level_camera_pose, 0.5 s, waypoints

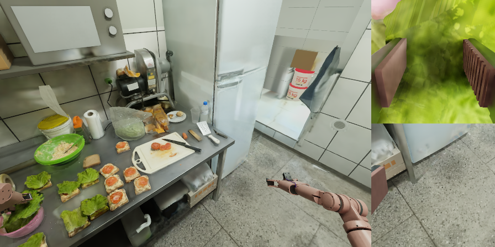R 463 734 515, 1 68 73, 100 -2 1, 81. L -712 679 358, -34 87 37, 75 1 66, 41. Base. Camera 818, -1 58 81, 100 1 0
R616683379501568573600498501081 L322670340466587537575501566041 B500500500

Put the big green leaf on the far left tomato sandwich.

L350670375482587546593501536037 B500500501
